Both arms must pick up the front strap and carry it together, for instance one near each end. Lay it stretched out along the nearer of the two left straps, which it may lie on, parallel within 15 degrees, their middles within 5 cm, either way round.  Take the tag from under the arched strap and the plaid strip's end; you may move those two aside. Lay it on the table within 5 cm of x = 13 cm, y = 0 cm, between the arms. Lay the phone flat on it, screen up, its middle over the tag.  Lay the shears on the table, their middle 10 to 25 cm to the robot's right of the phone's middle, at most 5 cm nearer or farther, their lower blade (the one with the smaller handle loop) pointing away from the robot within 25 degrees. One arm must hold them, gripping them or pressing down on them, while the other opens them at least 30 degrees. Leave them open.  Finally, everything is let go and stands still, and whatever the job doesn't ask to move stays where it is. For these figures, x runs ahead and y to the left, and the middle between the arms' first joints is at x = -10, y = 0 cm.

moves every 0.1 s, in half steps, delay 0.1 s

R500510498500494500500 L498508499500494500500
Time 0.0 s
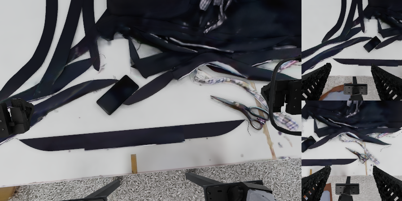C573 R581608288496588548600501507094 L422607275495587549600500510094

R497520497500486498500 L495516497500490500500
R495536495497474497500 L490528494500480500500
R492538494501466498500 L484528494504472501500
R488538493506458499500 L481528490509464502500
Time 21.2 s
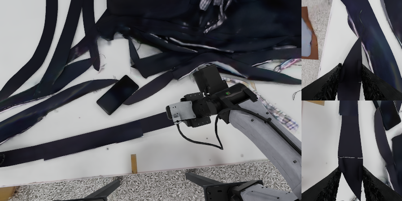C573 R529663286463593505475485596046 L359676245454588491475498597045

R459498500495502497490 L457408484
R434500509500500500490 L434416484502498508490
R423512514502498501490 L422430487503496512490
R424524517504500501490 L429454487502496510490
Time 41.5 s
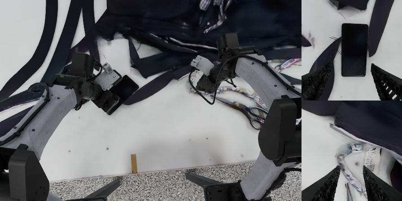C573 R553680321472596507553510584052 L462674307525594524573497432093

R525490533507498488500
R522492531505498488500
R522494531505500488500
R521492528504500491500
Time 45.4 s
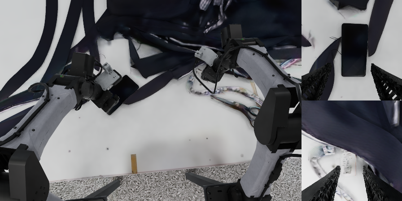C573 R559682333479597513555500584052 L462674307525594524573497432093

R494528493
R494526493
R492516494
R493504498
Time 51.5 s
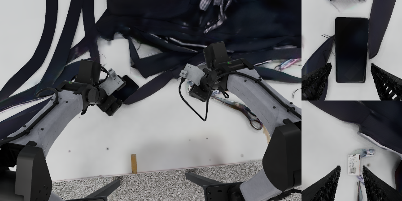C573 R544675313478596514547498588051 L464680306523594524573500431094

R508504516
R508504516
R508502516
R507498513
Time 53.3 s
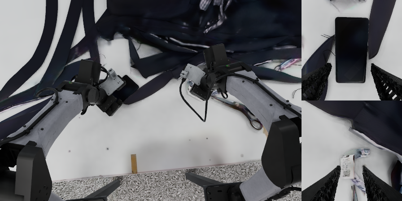C573 R546679316481596520547491588051 L464680306523594524573500431094

R501534479494502500500
R501534479494502500500
R501534479494502500500
R499534482494502500500
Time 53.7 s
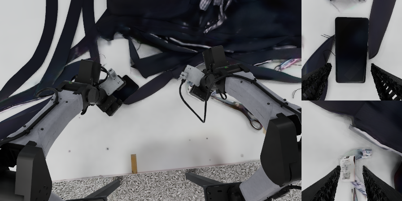C573 R546682316482596520547491588051 L464680306523594524573500431094

R501530481494502500500
R501524479494502500500
R501520479494502500500
R501518479494502500500
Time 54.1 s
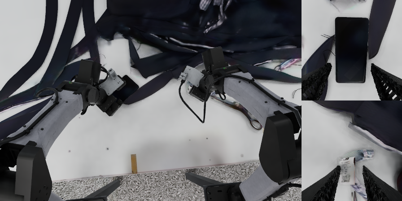C573 R546683316482596520547491588051 L464680306523594524573500431094

R500518477494502500500
R500518477494502500500
R501514481494502500500
R501510487
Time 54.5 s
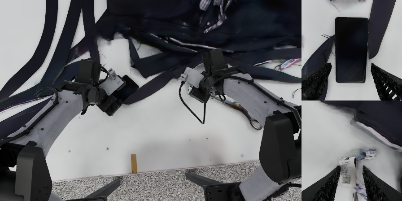C573 R546684315482596519548492587051 L464680306523594524573500431094

R501510487
R500508484496502499495
R499508480496502499495
R499506482496502499495
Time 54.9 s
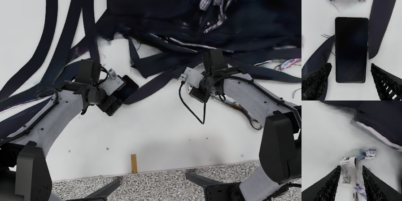C573 R546684315481596519548492587048 L464680306523594524573500431094

R502506483496502499495
R502506483496500499495
R502506485496500499495
R502506485498500499495
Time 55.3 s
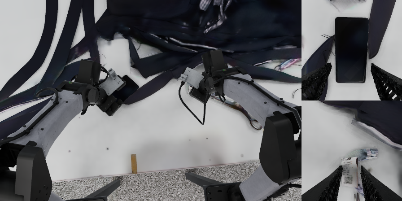C573 R546685315481596519549493587042 L464680306523594524573500431094

R503506487497500497495
R503506487497500497495
R505506486497502497495
R505506488497502497495
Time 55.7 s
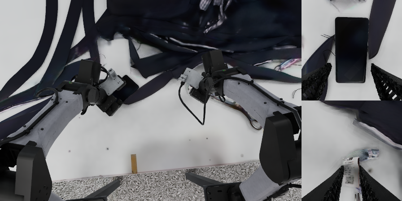C573 R546685314480596518548493587035 L464680306523594524573500431094

R505506488497502497495
R505506488497500497495
R505506486497500497495
R505508486495500497495
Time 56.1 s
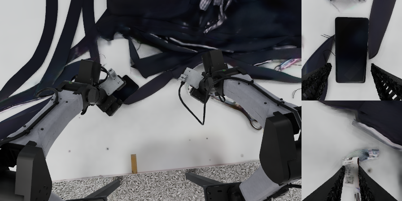C573 R546684315481596519549493587031 L464680306523594524573500431094

R504508484495500497495
R504508484495500497495
R504508484495500497495
R504510483495500497495
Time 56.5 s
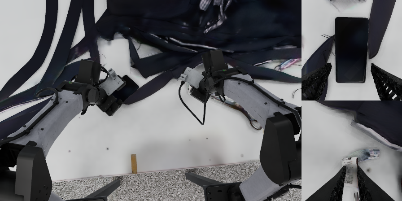C573 R546684315481596520549492587026 L464680306523594524573500431094

R504510483493500498495
R504512483493500498495
R503512481493500498508
R501512481493500498500
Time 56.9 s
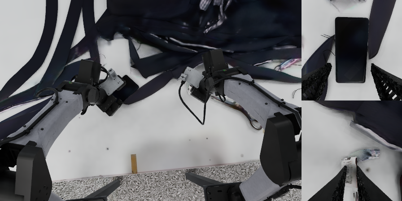C573 R546684315481596520549491587023 L464680306523594524573500431094

R501512481493500498500
R503504481493500498539
R503494481493500498539
R499478480494500500520
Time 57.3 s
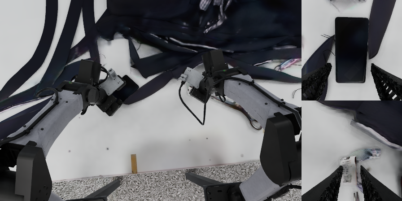C573 R546684315481596520549492587051 L464680306523594524573500431094

R497460482
R496460484
R496460491
R495460495
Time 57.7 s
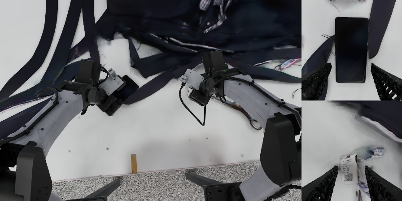C573 R547685313482597517549494587061 L464680306523594524573500431094

R494460500
R494460500
R493462504
R493472506
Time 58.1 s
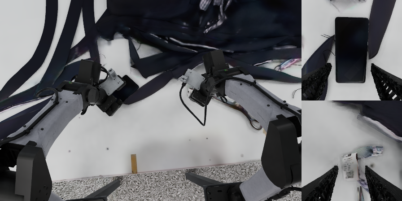C573 R547682312482597516549495587061 L464680306523594524573500431094

R497488505
hold
hold
hold
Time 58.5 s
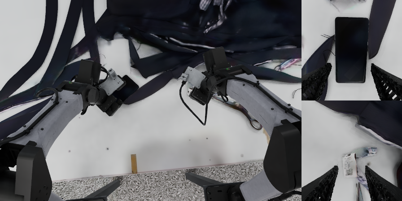C573 R546679312482597518549493587061 L464680306523594524573500431094

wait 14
R493506479488496503495
R486510460479490507495
R479512443472486511495
R472514431465482517500
R474514445473486515500
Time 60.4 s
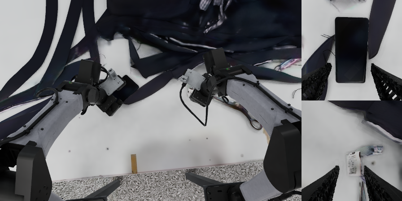C573 R546680309480597512547499588056 L464680306523594524573500431094

R478514462479488514500
R483512475486492510500
R485514481490494509500
R488514485489494507500
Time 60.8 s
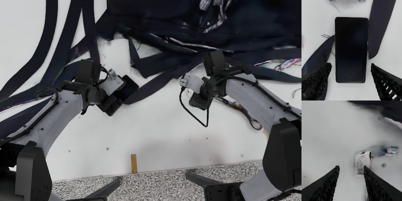C573 R544681305477597505544506589055 L464680306523594524573500431094

R488516485491496506500
R488518485491496506500
R488516486491496506500
R488522486491496506500
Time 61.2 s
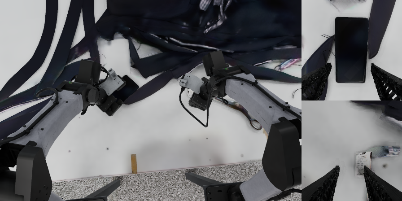C573 R544681305477597504544507590055 L464680306523594524573500431094

R488526486491496506500
R488528486494496508500
R489530488494496508500
R488526485494496508500
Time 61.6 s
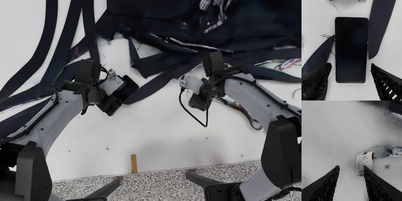C573 R544683304477597503544508589055 L464680306523594524573500431094

R487524481493496506500
R482522470493496506500
R477520460493496506500
R473516449493496506500
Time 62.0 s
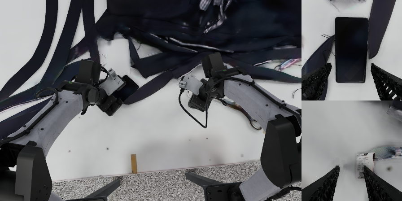C573 R544684304477597504544507590055 L464680306523594524573500431094

R470514440493498506500
R470514431489498507500
R472512431489500505500
R478512439489500505500
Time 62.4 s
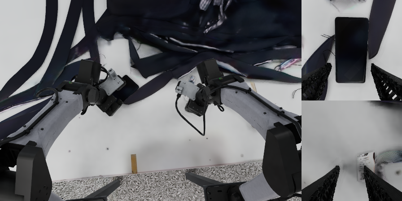C573 R540684300476597505542506591055 L464680306523594524573500431094

R482510445489500505500
R489510455488500503500
R492510461486502503500
R493490463486500503500
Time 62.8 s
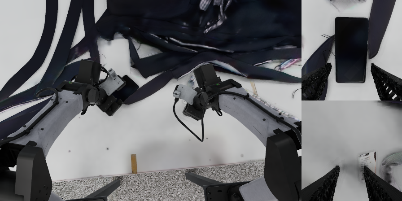C573 R538685297475597506542506591055 L464680306523594524573500431094

R494470462486500503500
R499464473492500502500
R504460491498500500500
R503466512504500501500
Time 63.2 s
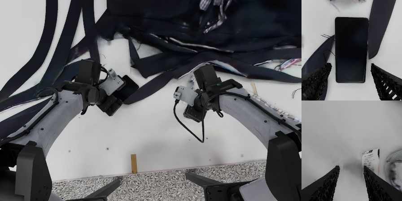C573 R539683294476597502542508590055 L464680306523594524573500431094

R506472523508500500500
R508480523510500498500
R509484518508498498500
R512486522508498498500
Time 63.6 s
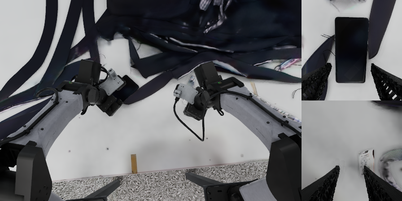C573 R539681296477597504542506590055 L464680306523594524573500431094

R511488526510498498500
R511490526510498498500
R508494525510498498500
R506494523510498498500
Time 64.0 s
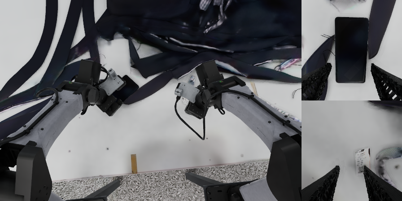C573 R541681297478597506542503591055 L464680306523594524573500431094

R505494519508498500500
R503494518506498500500
R500492516506498500500
R500492515506498500500
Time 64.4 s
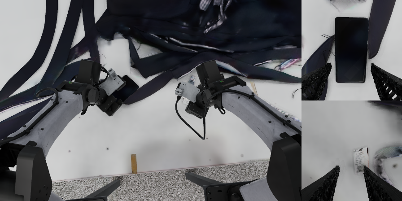C573 R541681298479598507542502591055 L464680306523594524573500431094

R500492515506498500500
R500494515
R501496510
R500496506
R500498502
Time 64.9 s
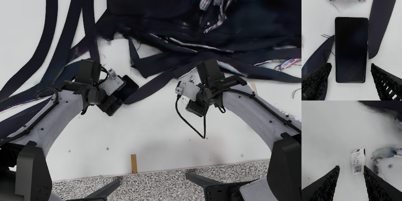C573 R541680300479597509542500591055 L464680306523594524573500431094

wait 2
R491504513500492502500
R485508522500484502500
R482514527499480502500
R484524517494480501500
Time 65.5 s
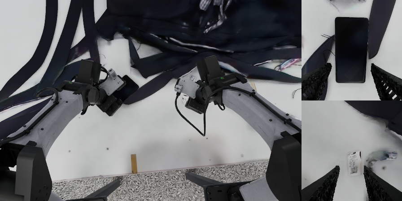C573 R540679304478597512538497593055 L464680306523594524573500431094

R488524501490486502500
R489522490490490502500
R493518487490494502500
R492520485491496504500
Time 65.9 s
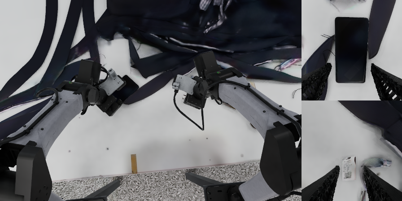C573 R539680307478597512532496595055 L464680306523594524573500431094

R492522485491498504500
R494524483491498504500
R493526481488498503500
R493528481488498503500
R493530481488498503500
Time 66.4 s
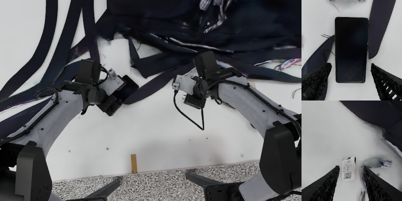C573 R539681307478597511531496595055 L464680306523594524573500431094

R494532483491500504500
R494534483491500504500
R493534481491500504500
R494534477488500503500
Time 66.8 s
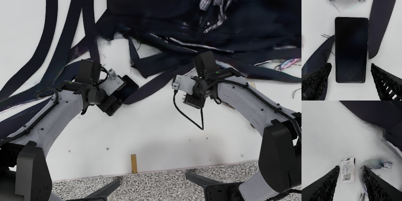C573 R539682308478597512531495595055 L464680306523594524573500431094

R495532474488498503500
R497532472486498503500
R497532472486500503500
R497532472486500503500
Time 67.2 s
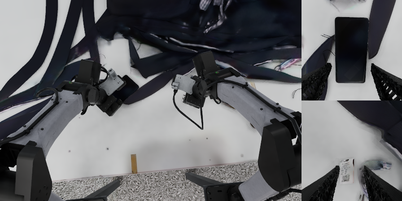C573 R538682308478597512531495595055 L464680306523594524573500431094

R497526474488500503500
R497514482492500502500
R498506490
R498504492
